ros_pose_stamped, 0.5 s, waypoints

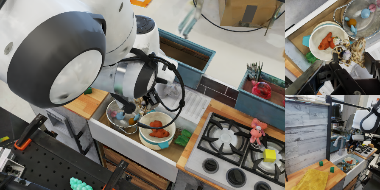R 594 -33 106, 8 0 -100, 49 87 4, 48. Camera 138 -318 949, 46 30 -83, 54 -84 0
pose: {position: {x: 0.5938, y: -0.0327, z: 0.1065}, orientation: {x: 0.256, y: 0.966, z: 0.010, w: 0.038}}
gripper: {position: 0.0476}

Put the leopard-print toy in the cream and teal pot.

pose: {position: {x: 0.5919, y: -0.0724, z: 0.0338}, orientation: {x: 0.167, y: 0.986, z: 0.001, w: 0.016}}
gripper: {position: 0.0089}
